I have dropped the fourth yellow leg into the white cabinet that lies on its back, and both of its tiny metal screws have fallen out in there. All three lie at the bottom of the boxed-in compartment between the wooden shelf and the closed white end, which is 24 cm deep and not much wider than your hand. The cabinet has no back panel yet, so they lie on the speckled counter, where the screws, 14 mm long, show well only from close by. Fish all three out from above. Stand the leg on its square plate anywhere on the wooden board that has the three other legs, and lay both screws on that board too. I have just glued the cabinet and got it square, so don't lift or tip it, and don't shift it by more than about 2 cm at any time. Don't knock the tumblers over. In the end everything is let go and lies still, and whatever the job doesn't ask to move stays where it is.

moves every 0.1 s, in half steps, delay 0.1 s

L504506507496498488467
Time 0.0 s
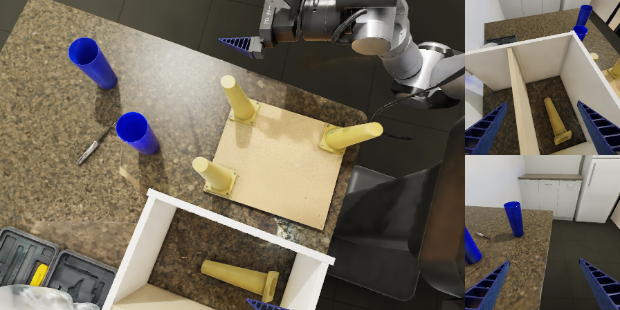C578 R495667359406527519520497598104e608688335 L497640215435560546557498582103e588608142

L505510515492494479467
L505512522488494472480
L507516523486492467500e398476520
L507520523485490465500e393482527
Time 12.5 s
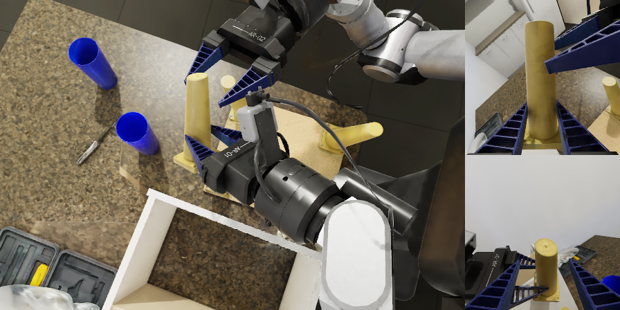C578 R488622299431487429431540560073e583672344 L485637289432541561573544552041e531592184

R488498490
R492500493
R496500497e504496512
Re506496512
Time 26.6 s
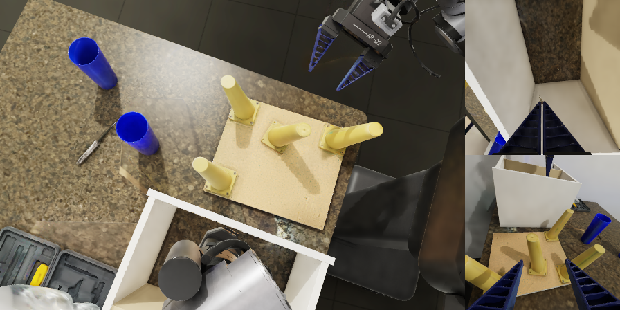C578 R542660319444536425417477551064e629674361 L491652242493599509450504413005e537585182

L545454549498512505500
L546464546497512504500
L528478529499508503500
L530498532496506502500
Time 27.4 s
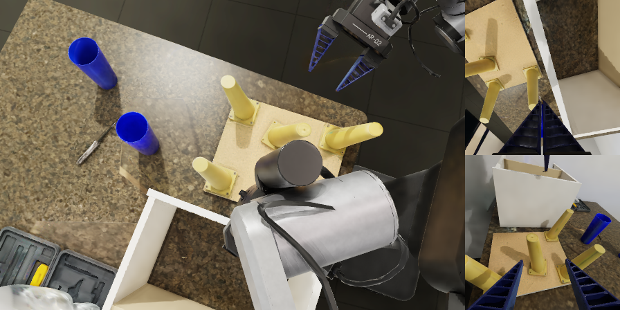C578 R542660319444536425417477551064e629674361 L506647259490599505440498420005e538579193

L532538533497508499500
L541548537495510498500
L524528521497508499500
L520534517497506499500
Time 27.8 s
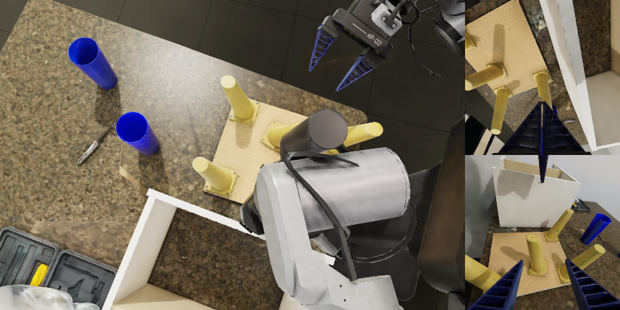C578 R542660319444536425417477551064e629674361 L512654265491600503435497424005e537578198

L525550523496508497500
L534562523494510496500
L520540512
L517542507496504497500
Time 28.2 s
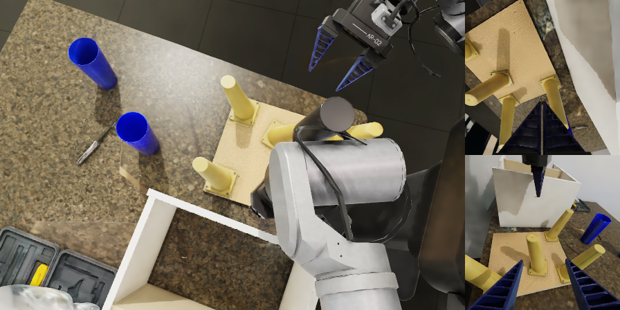C578 R542660319444536425417477551064e629674361 L517663269492600502432496427005e535580203

L517556512498506496500
L526570512496508496500
L516542505
L514544502498504496500
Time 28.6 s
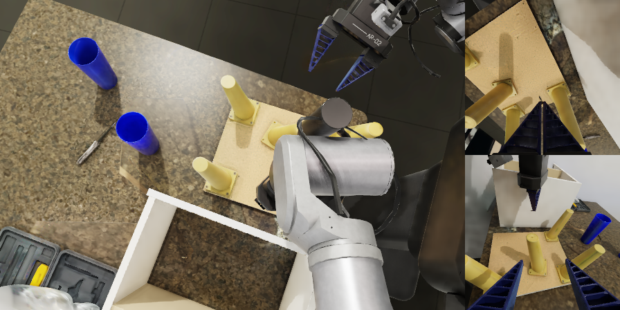C578 R542660319444536425417477551064e629674361 L521674272494600500429496430005e532582208

L513560504499506498500
L521574501497508495500
L513544500498504496500
L509544495498502496500
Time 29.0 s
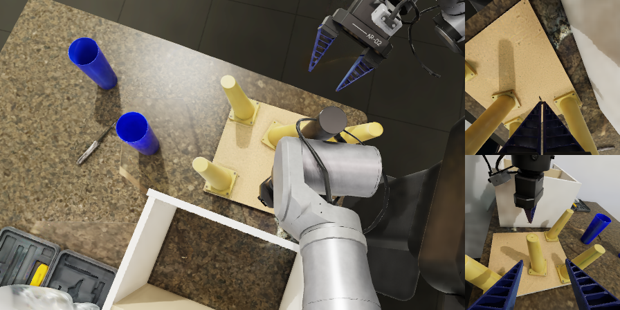C578 R542660319444536425417477551064e629674361 L523685273496600500426497432005e530586212

L511560499500504496500
L514568493497506495500
L511544495
L507536496
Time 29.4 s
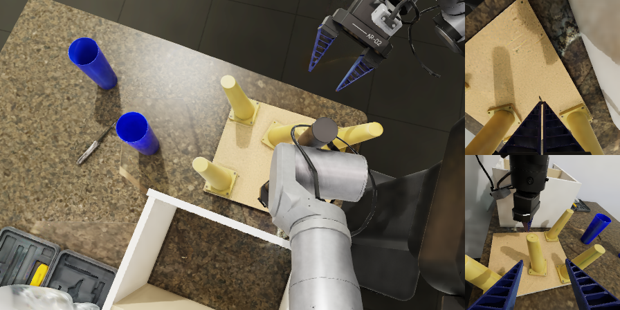C578 R542660319444536425417477551064e629674361 L525696273498600500424499435005e527590215

L505536497499502498500
L506536495
L503528496
L502522499
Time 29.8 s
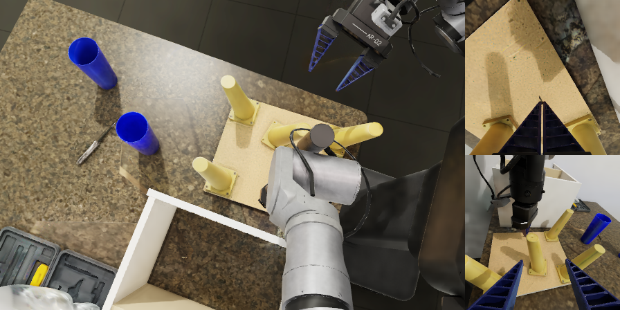C578 R542660319444536425417477551064e629674361 L525703273499600500423499436005e526593217

L502518499501500497500
L501514497
L501512497
L502512499
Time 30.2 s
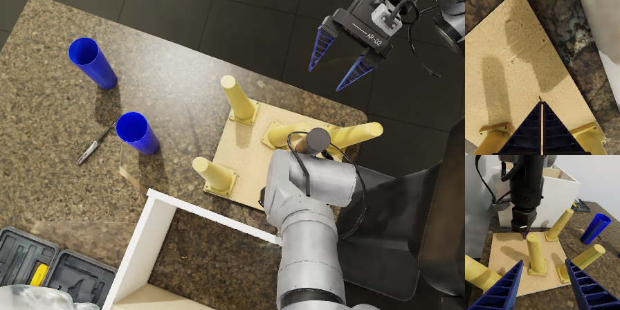C578 R542660319444536425417477551064e629674361 L526706273500600501423500436005e525594218

L502512499
L501512497
L499508498
L501504497
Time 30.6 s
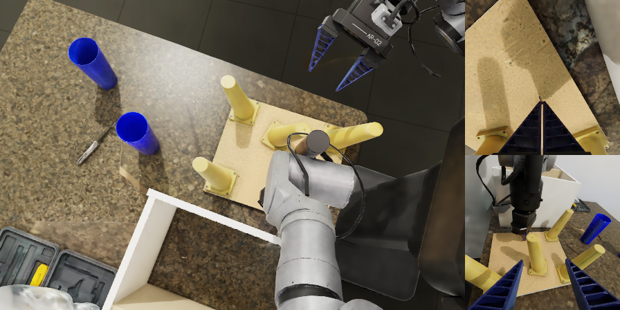C578 R542660319444536425417477551064e629674361 L526708272500600500423500436005e525595219

hold
hold
hold
L502500499500502500521
L500500500500502500521
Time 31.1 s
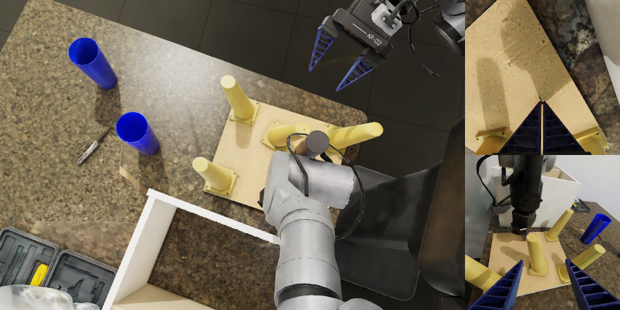C578 R542660319444536425417477551064e629674361 L526708272500600500423500436012e525595219

L500500500500500500513
hold
hold
hold
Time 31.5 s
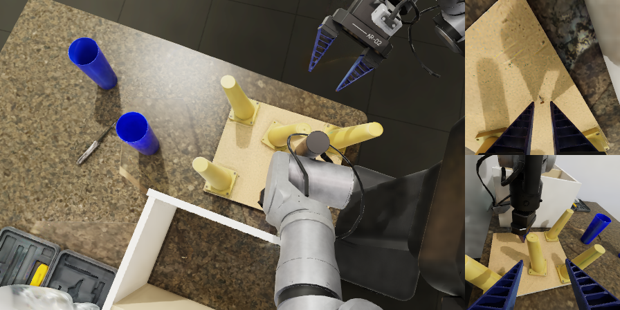C578 R542660319444536425417477551064e629674361 L526708272500600500423500436025e525594218

hold
L498468501
L498436501
L490404507502496504500
L487392505501494506500
L479388506503492510500
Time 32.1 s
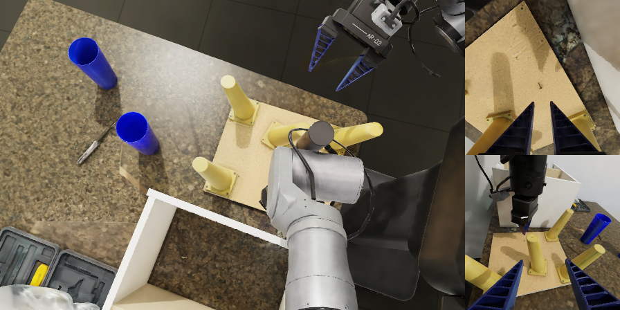C578 R542660319444536425417477551064e629674361 L525691272499600499425498434025e528588213

L475388504503490510500
L471390497505490509500
L466392490506488508500
L461396481505486506500
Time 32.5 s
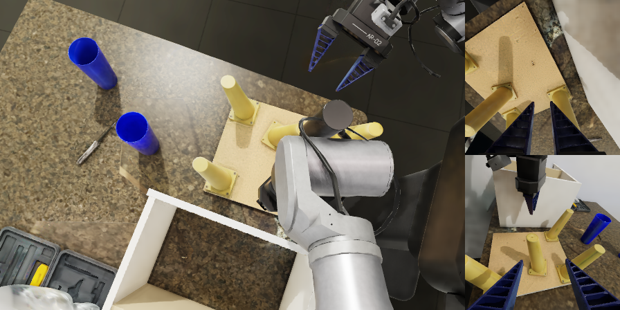C578 R542660319444536425417477551064e629674361 L519669270493600501431495428025e534580205

L457396477505488506500
L452406466508486507500
L445414458508484507500
L448440455506486504500
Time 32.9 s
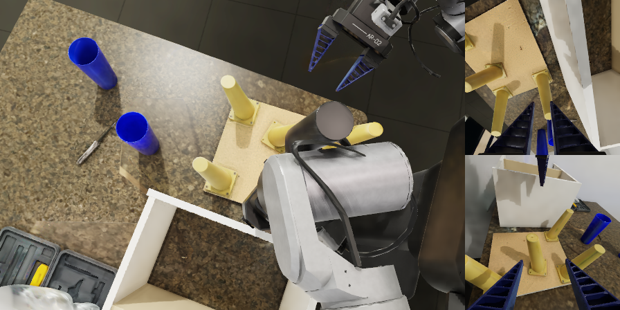C578 R542660319444536425417477551064e629674361 L509650263488599503438495422025e538578197

L452462455507488501500
L453472452504488500500
L470482472503492501500
L469500471503492501500
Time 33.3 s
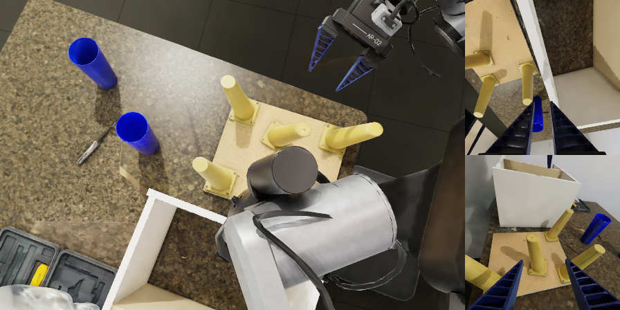C578 R542660319444536425417477551064e629674361 L500643255487599506444497417025e539579190

L460510455504490500500
L450514445504486498500
L470508468502492499500
L473522473502492499500
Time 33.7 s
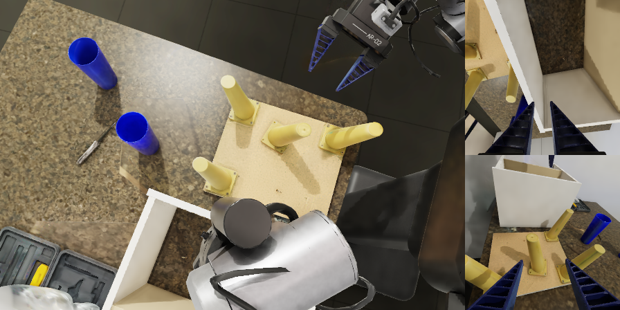C578 R542660319444536425417477551064e629674361 L493646247486599507450499413025e539582185

L466538468504490498500
L460548457503488496500
L476528474502492499500
L480534483500492500500
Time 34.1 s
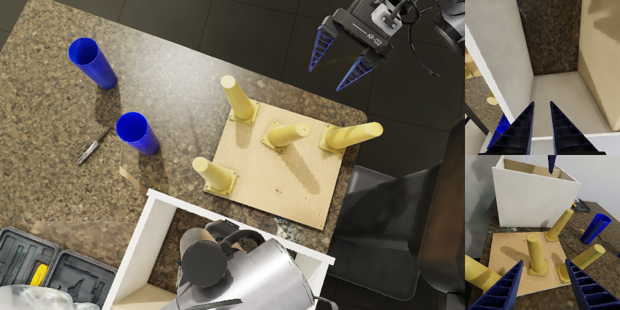C578 R542660319444536425417477551064e629674361 L486653241487599508456501410025e537585182

L476552483502492499500
L474566475501490497500
L485540483499494498500
L488542490499494498500
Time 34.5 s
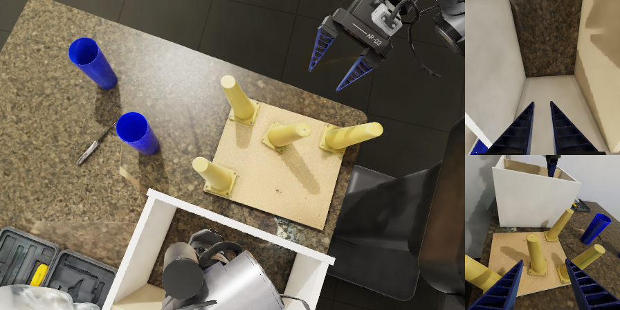C578 R542660319444536425417477551064e629674361 L482663237487599508461502408025e535588181

L483558493499492498500
L483574488496492497500
L489544492
L493544495499496498500
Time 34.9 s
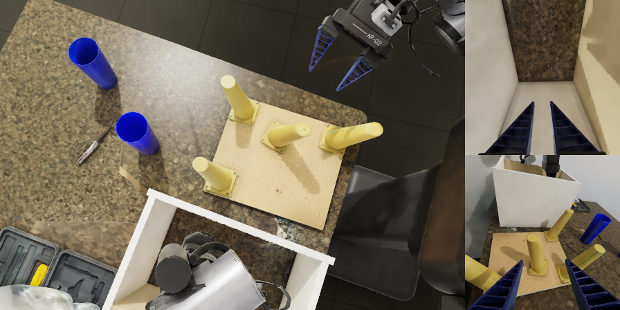C578 R542660319444536425417477551064e629674361 L479674236487599506465501406025e532591183

L488558499500494500500
L488574495497492499500
L495546498
L496546496497496499500
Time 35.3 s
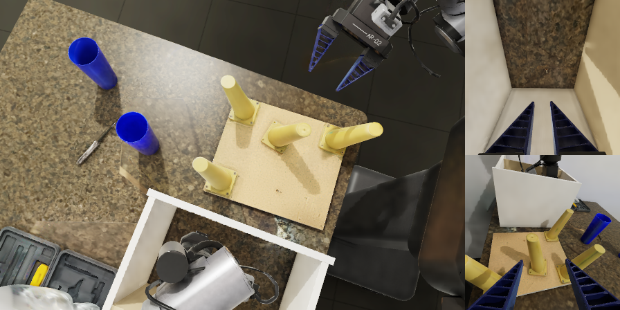C578 R542660319444536425417477551064e629674361 L476685236487599505469501405025e529594185

L489560496498494501500
L492570493
L495544494
L496536496500496500500
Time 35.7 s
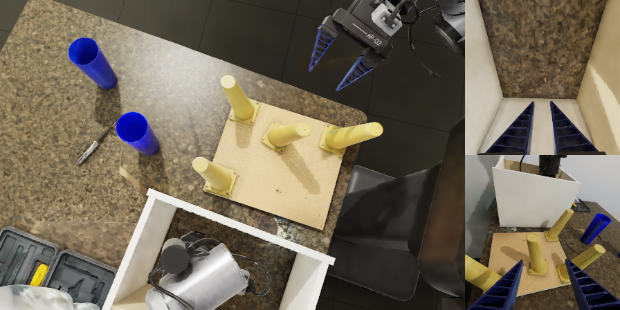C578 R542660319444536425417477551064e629674361 L475696235487599504471500404025e527598188

L495536498
L499536494
L497528495
L498522496
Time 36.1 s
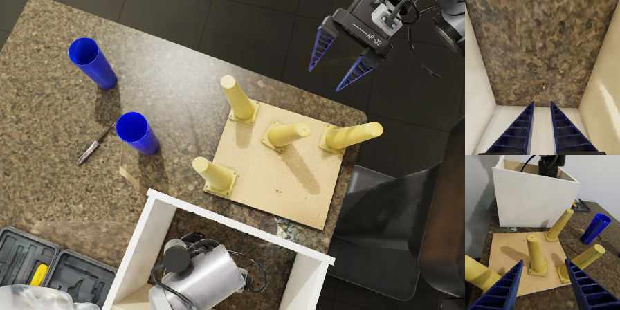C578 R542660319444536425417477551064e629674361 L474703235486599504472500404025e525600189

L497518499
L497514499
L499512498500498500500
L498512496
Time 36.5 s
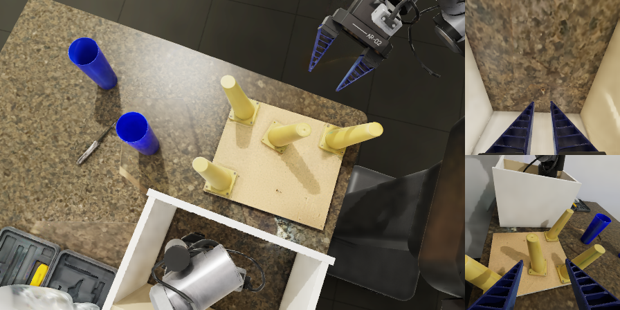C578 R542660319444536425417477551064e629674361 L473706235486599504473501404025e524602190

L499512498
L499512498
L499508498
L499504498
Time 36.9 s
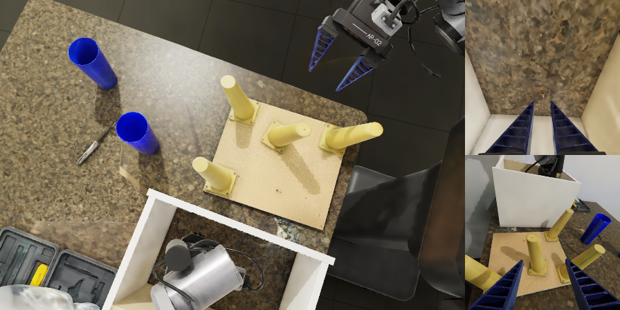C578 R542660319444536425417477551064e629674361 L473708235486599504473501404025e524603190

hold
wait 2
L499508498
L500512500
L502512499
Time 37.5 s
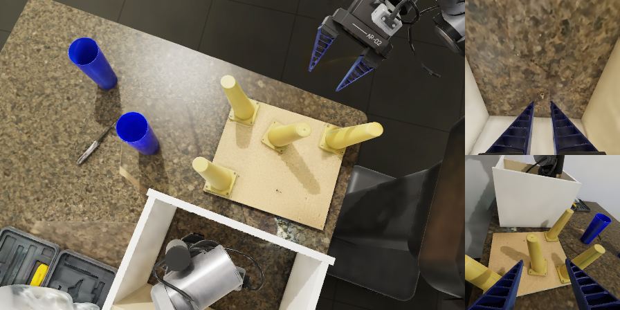C578 R542660319444536425417477551064e629674361 L473709235486599504473500404025e523603190

L500512500
L499512498
L499512498
L499508498
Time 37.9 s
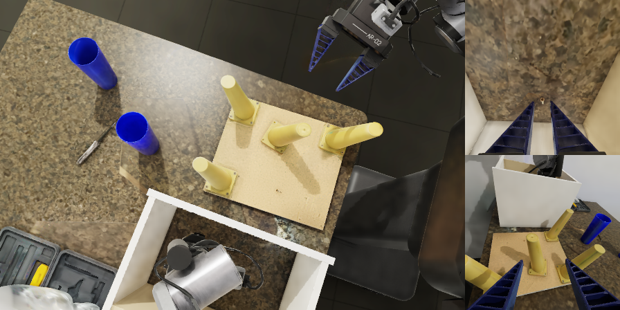C578 R542660319444536425417477551064e629674361 L473711235486599504473501404025e523604191

hold
hold
hold
hold
L500500500500498500475
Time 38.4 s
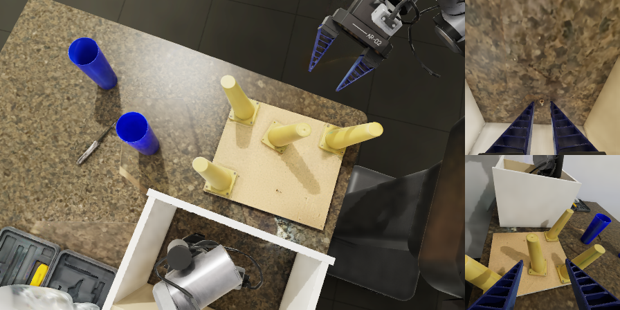C578 R542660319444536425417477551064e629674361 L473712235486599504473500404025e523605191

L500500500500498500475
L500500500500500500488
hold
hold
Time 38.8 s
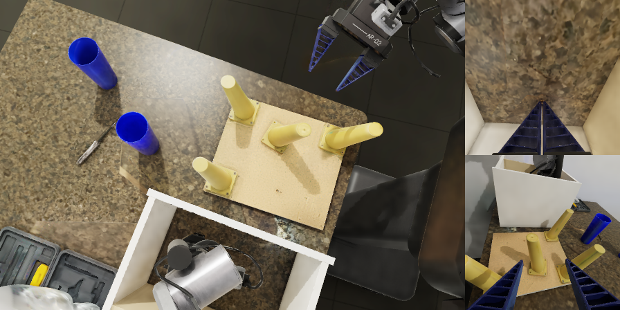C578 R542660319444536425417477551064e629674361 L473712235486599504474500404005e523603190

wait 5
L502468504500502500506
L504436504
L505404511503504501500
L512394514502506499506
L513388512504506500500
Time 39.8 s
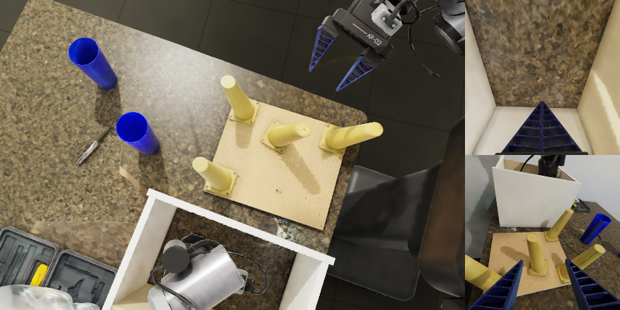C578 R542660319444536425417477551064e629674361 L475695235487599504471500404000e526598188

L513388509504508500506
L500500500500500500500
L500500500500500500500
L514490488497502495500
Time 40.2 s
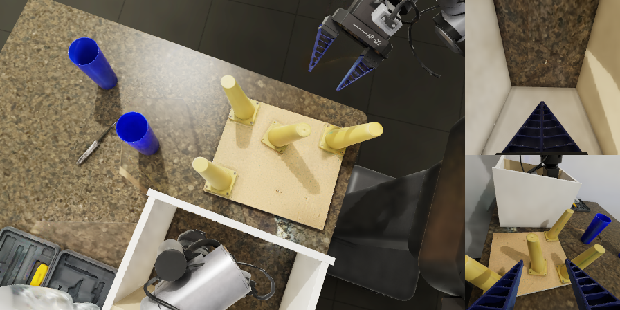C578 R542660319444536425417477551064e629674361 L477687235489599504469500405000e529594185

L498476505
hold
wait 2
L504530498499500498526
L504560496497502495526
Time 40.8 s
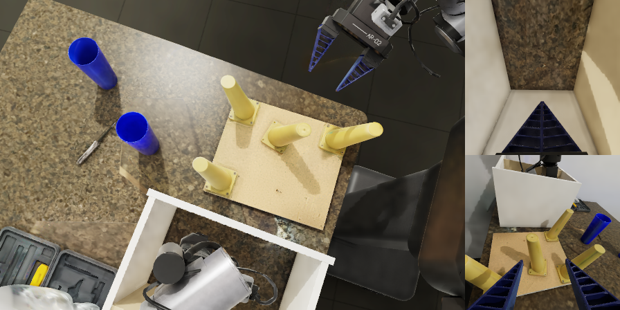C578 R542660319444536425417477551064e629674361 L476685236488599506468502405009e529595185

L507560492495502494516
L505556493496502496500
L503558496
L505556493498502496500
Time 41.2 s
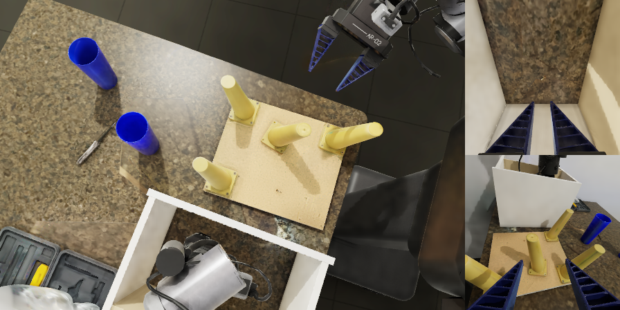C578 R542660319444536425417477551064e629674361 L477698235491600504466500406025e526599187

L502532495
L501526497
L500528500
L501530497499500498500
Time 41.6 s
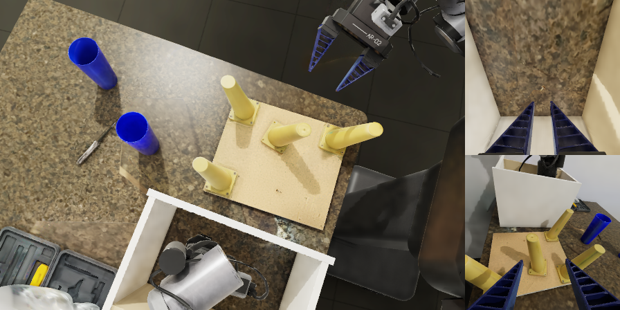C578 R542660319444536425417477551064e629674361 L478705234492600504466501406025e525602188

L501524497
L500518500
L500514500497502499500
L500512500
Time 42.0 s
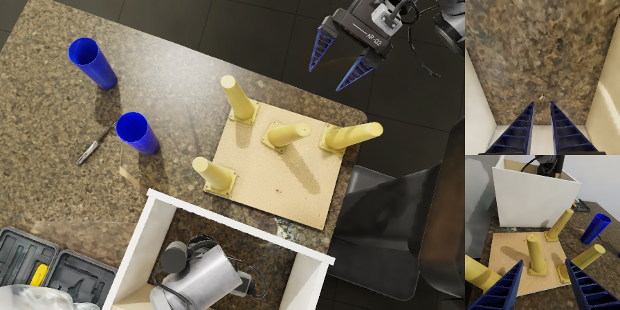C578 R542660319444536425417477551064e629674361 L478708234493600503465501406025e524603189

L499512498
L499514498
L499514498
L502508499
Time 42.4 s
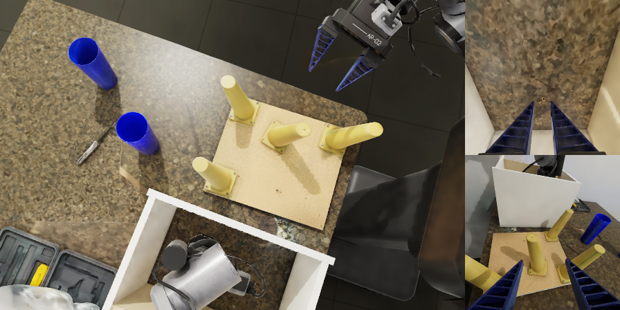C578 R542660319444536425417477551064e629674361 L478711234493600503465500406025e523604190

L499504498
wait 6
L500502500
L499502503
hold
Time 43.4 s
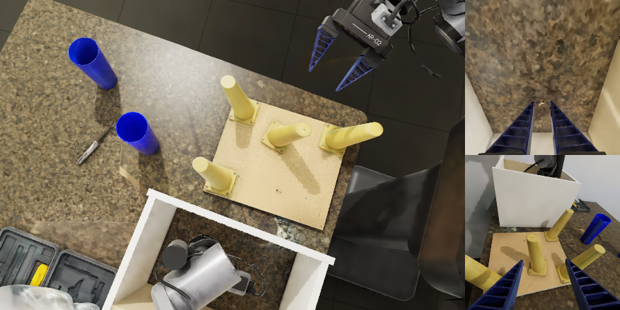C578 R542660319444536425417477551064e629674361 L478712234493600502465500406025e523605191

hold
hold
hold
L500500500500500500475
L500500500500500500475
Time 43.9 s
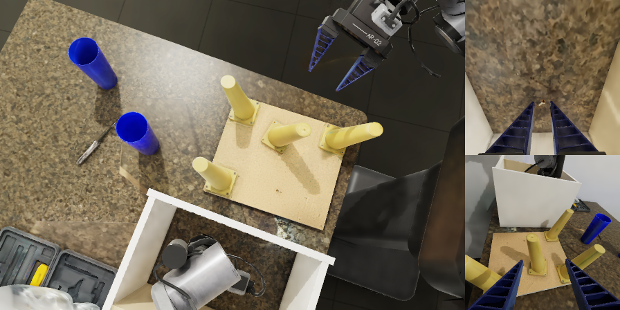C578 R542660319444536425417477551064e629674361 L478712234493600502465500406012e523605191

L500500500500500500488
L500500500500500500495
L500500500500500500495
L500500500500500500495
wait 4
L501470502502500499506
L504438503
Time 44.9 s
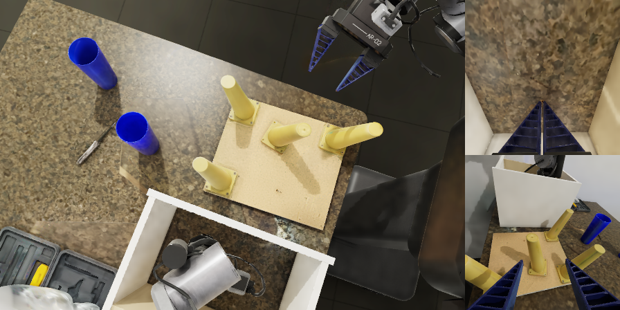C578 R542660319444536425417477551064e629674361 L478710234494600502465500406005e524603190

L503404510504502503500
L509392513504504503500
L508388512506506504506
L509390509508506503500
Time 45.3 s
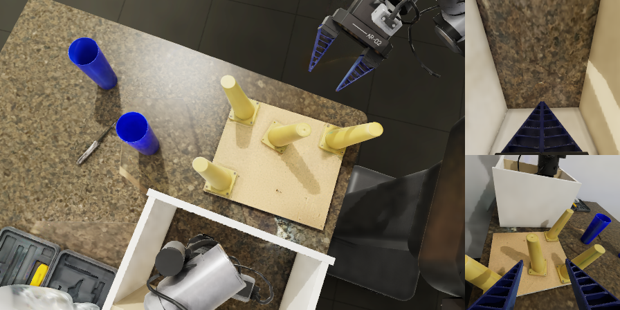C578 R542660319444536425417477551064e629674361 L480690235493600504463501407000e528597186

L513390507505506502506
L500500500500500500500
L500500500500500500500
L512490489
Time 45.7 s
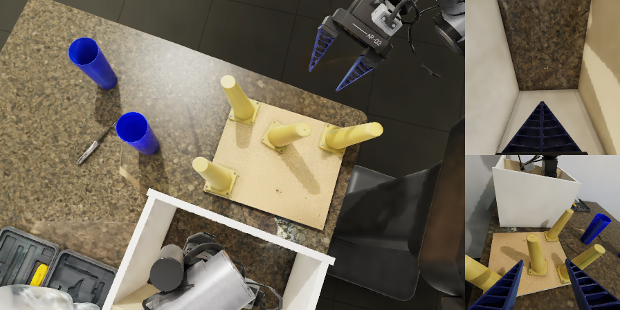C578 R542660319444536425417477551064e629674361 L482682234495600504462502408000e531593183

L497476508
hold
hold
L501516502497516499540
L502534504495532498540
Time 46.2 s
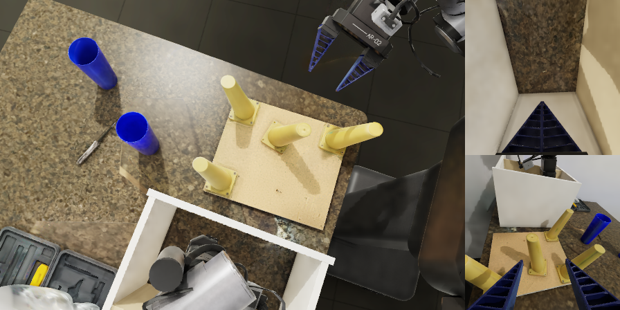C578 R542660319444536425417477551064e629674361 L481680235494600505456502410012e531594183

L503544505495536498540
L499544507496536497526
L500548504496536497514
L500550504495536498505
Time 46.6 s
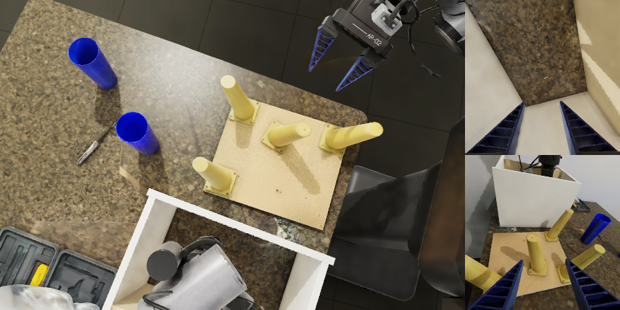C578 R542660319444536425417477551064e629674361 L482689236497600504433500426056e527597186

L500556504494536496500
L501556506496534497500
L501536502499520498500
L501530502499510498500
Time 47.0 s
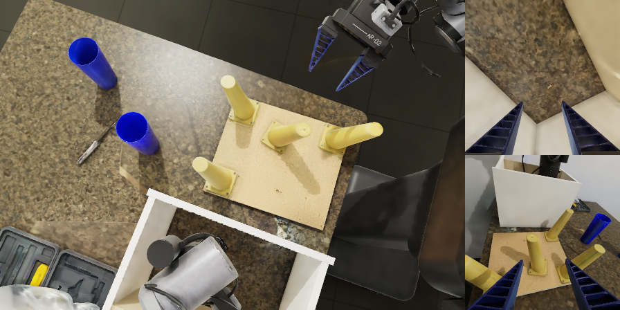C578 R542660319444536425417477551064e629674361 L482699236499600501418500443057e524602189

L497532504500508500500
L500532500499508498500
L499524498499506498500
L500520500500506500500
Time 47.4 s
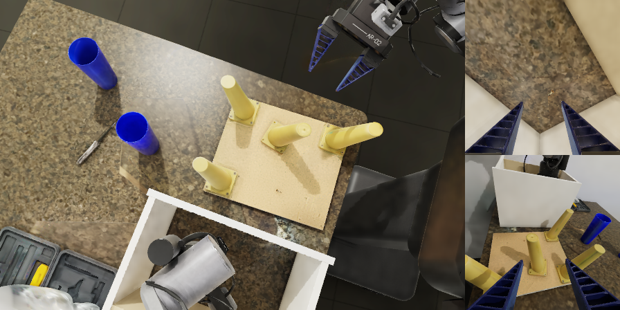C578 R542660319444536425417477551064e629674361 L482705237500600501415500447057e523605190

L501516502
L501514502
L501514502498504501500
L499514498
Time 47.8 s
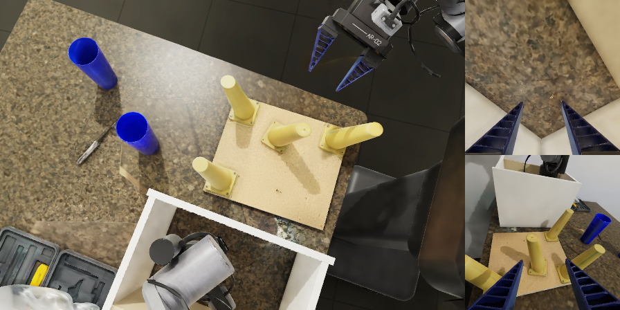C578 R542660319444536425417477551064e629674361 L482708237499600501414500449057e522606191

L501512497499504498500
L501512497
L500508500
hold
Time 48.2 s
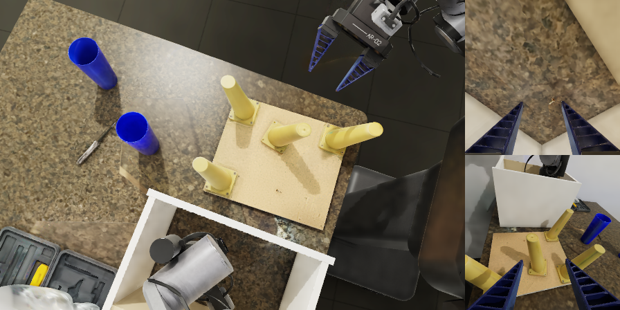C578 R542660319444536425417477551064e629674361 L482710237500600500413500451057e522607192

hold
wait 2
L502504504
L502508504
L501510502
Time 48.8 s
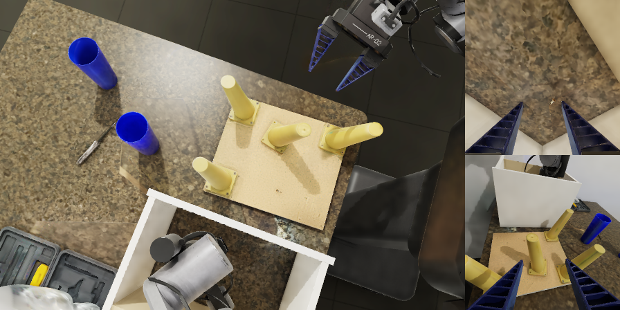C578 R542660319444536425417477551064e629674361 L482711237500600500413500451057e522608192

L500510500
L498506501
hold
hold
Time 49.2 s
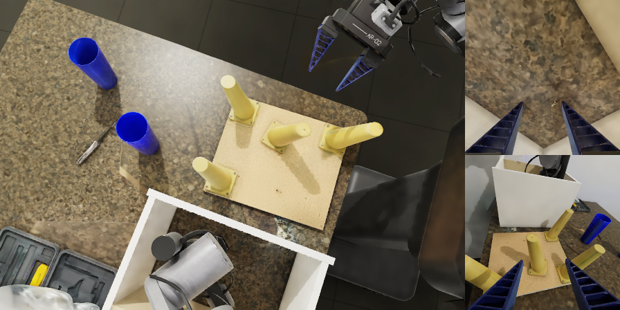C578 R542660319444536425417477551064e629674361 L482712238500600501413501451057e521608192

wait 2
L500502496
L502502495
L503502496
hold
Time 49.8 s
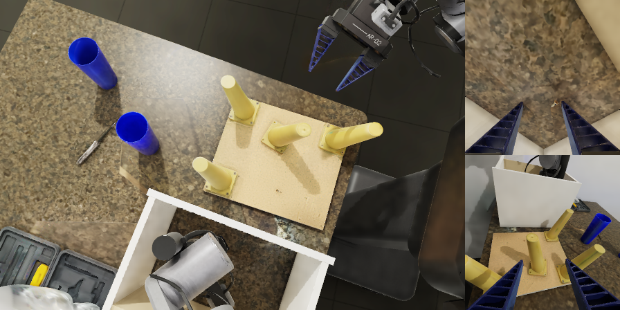C578 R542660319444536425417477551064e629674361 L482712238500600500413500451057e521608192

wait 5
L502498495
L504496494
L501498497
L500500500
